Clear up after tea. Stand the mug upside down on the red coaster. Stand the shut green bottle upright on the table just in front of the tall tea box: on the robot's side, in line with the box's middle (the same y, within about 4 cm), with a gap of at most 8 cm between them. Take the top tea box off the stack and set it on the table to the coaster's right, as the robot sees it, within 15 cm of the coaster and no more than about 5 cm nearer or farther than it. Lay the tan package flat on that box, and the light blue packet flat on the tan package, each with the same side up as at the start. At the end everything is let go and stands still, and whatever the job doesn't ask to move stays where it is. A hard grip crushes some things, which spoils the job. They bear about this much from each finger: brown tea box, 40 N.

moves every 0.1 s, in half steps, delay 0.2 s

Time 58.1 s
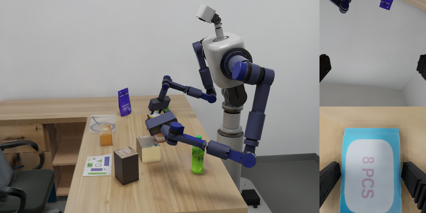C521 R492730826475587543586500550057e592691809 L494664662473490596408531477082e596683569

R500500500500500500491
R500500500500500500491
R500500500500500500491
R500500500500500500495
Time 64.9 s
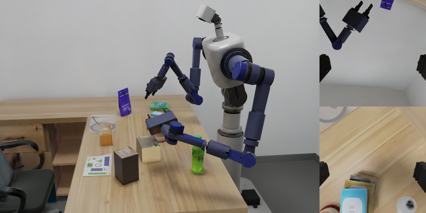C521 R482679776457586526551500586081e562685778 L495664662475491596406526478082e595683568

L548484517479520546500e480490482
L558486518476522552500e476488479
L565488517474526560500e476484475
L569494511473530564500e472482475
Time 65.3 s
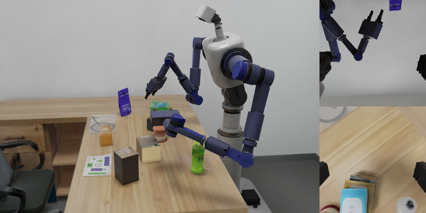C521 R482679776457586526551499586081e562685778 L504660666489499599401494488082e592681565

L572500506473532568500e473480473
L575508498472536571500e473478471
L573516490470540575500e471476471
L570520481472542575500e471474471
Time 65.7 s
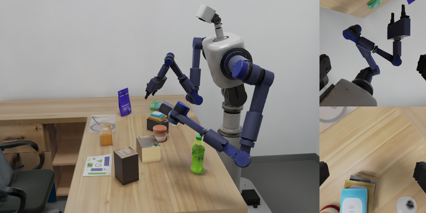C521 R482679776457586526551499586081e562685778 L519660669507518598417447516082e586677560

L567524473472546575500e473472469
L560528462472548573500e473470469
L553530453472550571500e475470469
L546530447473552570500e475470471
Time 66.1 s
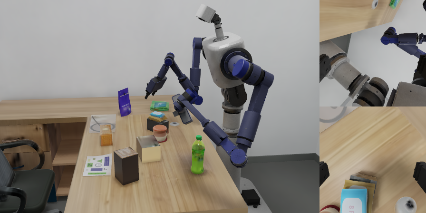C521 R482679776457586526551499586081e562685778 L535664664519546587468419550082e581672554

L538530442471552565500e477468471
L531526437471552561500e477468473
L523522432472554557500e481468474
L517518431472552551500e482470476
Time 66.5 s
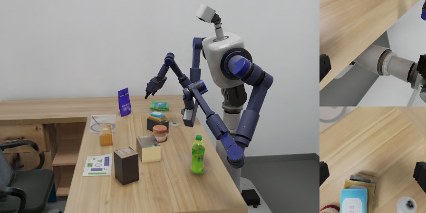C521 R482679776457586526551499586081e562685778 L544670653519572566532432566082e576665548

L511512433473548545500e484472476
L507508436475546542500e486472478
L504504440476542536500e490474481
L504502444477538532500e490476483
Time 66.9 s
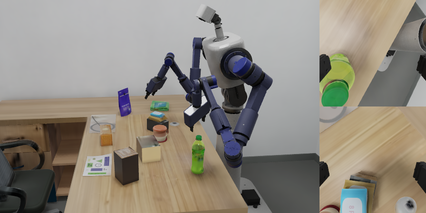C521 R482679776457586526551499586081e562685778 L548674639509589544576465554082e572659543

L501498452479534526500e492480485
L498496458484528520500e495482487
L497496468486522517500e499486490
L501498476489514513500e497490494
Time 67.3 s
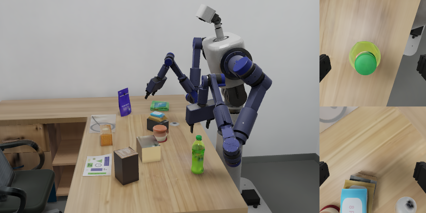C521 R482679776457586526551499586081e562685778 L549674628499596528594491534082e570655540

L499498486495508508500e500494496
L499500494e502498498
hold
hold
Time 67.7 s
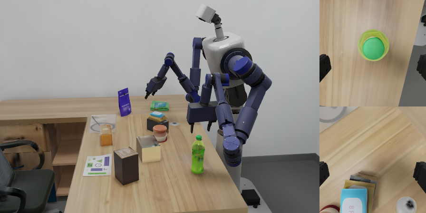C521 R482679776457586526551499586081e562685778 L549674624494597523597500525082e569653538

hold
hold
L500508504498500500480
L499518506498500500480
L499522506500500500490
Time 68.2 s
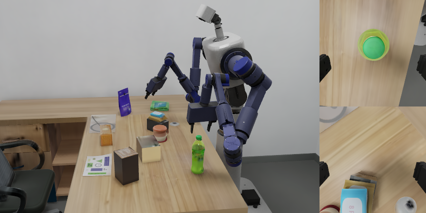C521 R482679776457586526551499586081e562685778 L549674624494597523597500525077e570653538

L499524506
L499524506
L500522504e519520510
L500522504e519522512
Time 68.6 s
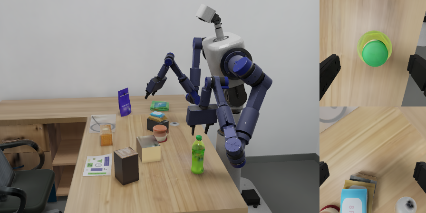C521 R482679776457586526551499586081e562685778 L549678625493597522597501525063e573655539

L501524506
L499522506
L500522504
L500514502
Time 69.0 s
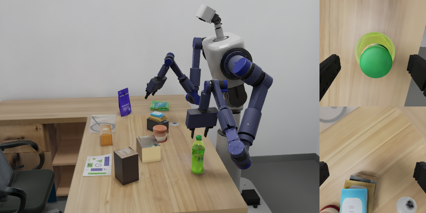C521 R482679776457586526551499586081e562685778 L548683626493597522597501525063e576658540

L500506502e507514511
L500506502e507516513
L502504502500500498460
L500500500500500498460
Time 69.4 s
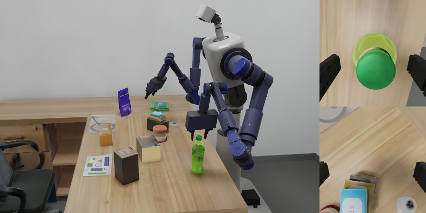C521 R482679776457586526551499586081e562685778 L548686627494597522597501525063e579659541

L500500500500500500460
L500500500500500500467
L500500500500500500471
L500500500500500500471
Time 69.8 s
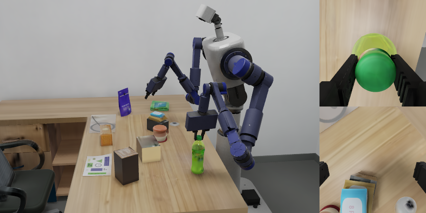C521 R482679776457586526551499586081e562685778 L548686627494597522597500525029e579660541

L500500500500500500472
L500490500
L500482500
L498460502
L498444502
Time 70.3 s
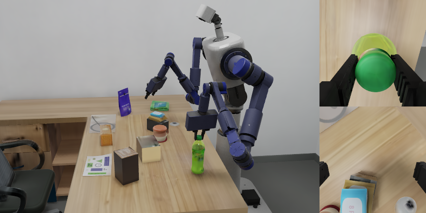C521 R482679776457586526551499586081e562685778 L548685627495597522597500525029e577660542

L498464502
L498490502
hold
hold
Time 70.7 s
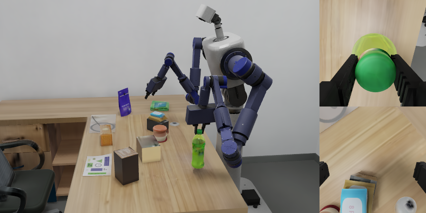C521 R482679776457586526551499586081e562685778 L548678627495597522597500525029e570659544

L486502499500494500490e496498500
L446506496500476500490e485496504
L396510493498454500490e473494509
L359514485498438500490e460492514
L336514475500428500490e456488515
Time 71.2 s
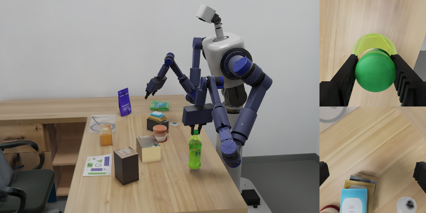C521 R482679776457586526551499586081e562685778 L540679626492598521593499537029e568659545

L329514462500422500490e454486515
L338510453500426502490e454484515
L360506451500436504490e460484514
L392502456500448504490e469488511
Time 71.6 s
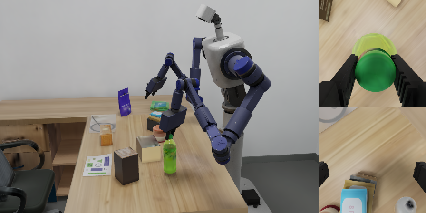C521 R482679776457586526551499586081e562685778 L507682620484598513560499580029e559657548

L434500473500468502490e481492508
L475500491500490500490e492496503
L496500500
hold
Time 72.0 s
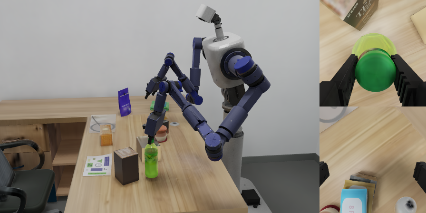C521 R482679776457586526551499586081e562685778 L487683612479598507532500595029e553654550

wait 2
L498502498
L500504500
L500506500
L500506500
L498506500
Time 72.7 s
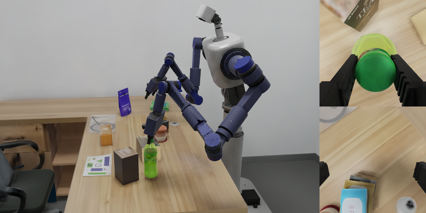C521 R482679776457586526551499586081e562685778 L487683612479597507532500595029e553654550

L498506500
L500506500
L500506498
L500504498
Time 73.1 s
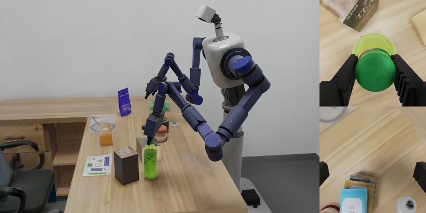C521 R482679776457586526551499586081e562685778 L487684613479597507532500595029e553655550

L500504500
L500506500
L500506500
L498506500
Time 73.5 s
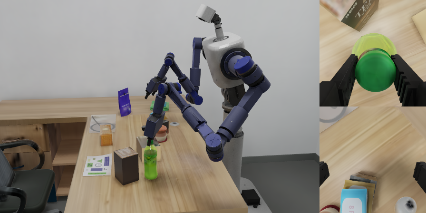C521 R482679776457586526551499586081e562685778 L487686612479598507532500595029e554655550

L498506500502500502490
L500506500
L500500500
L500500500
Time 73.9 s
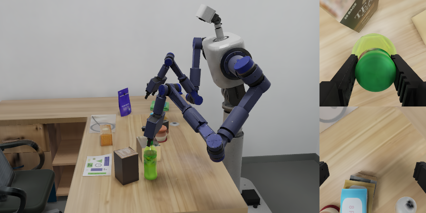C521 R482679776457586526551499586081e562685778 L487686613478597508532499595029e555655550

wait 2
L500502500500500500534
L500500500500500500534
L500500500500500500527
L500500500500500500510
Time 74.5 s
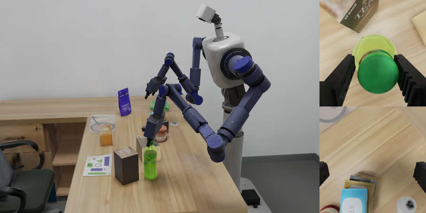C521 R482679776457586526551499586081e562685778 L487686613478597508532499595044e555655549

hold
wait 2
L502492498
L504484498
L506466497
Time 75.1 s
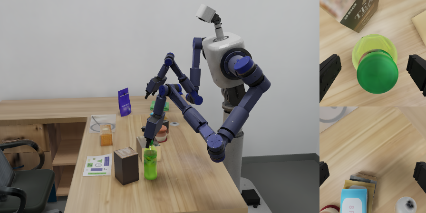C521 R482679776457586526551499586081e562685778 L487686613478597508532499595062e555655549

L510450497
L520440478500500500520
L529434457500500500520
L534434441500500500509
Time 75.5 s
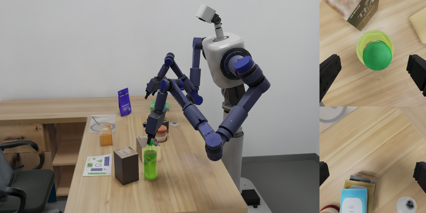C521 R482679776457586526551499586081e562685778 L489679611478597508532499595067e554653548

L535438437
L537442434
L537442432
L522466460
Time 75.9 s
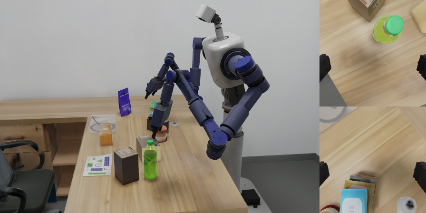C521 R482679776457586526551499586081e562685778 L496666599478597508532499595082e556648542

L505490488e510484483
Le505488490
hold
hold
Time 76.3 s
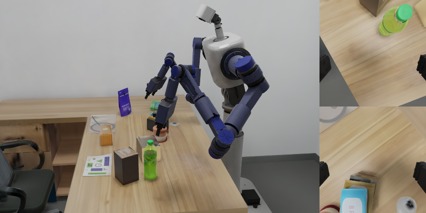C521 R482679776457586526551499586081e562685778 L500660592478597508532499595082e560644536

hold
hold
hold
hold
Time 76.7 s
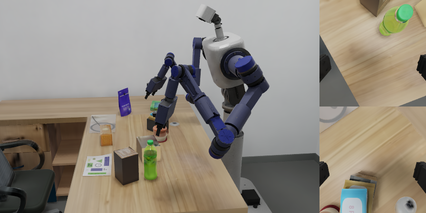C521 R482679776457586526551499586081e562685778 L500660592478597508532499595082e560644536

hold
hold
hold
hold
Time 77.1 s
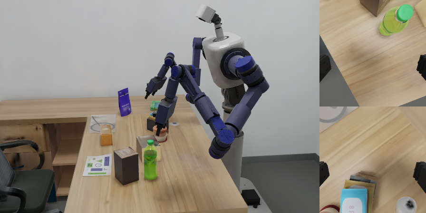C521 R482679776457586526551499586081e562685778 L500660592478597508532499595082e560644536

hold
hold
hold
hold
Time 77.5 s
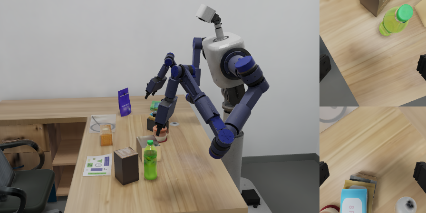C521 R482679776457586526551499586081e562685778 L500660592478597508532499595082e560644536

done
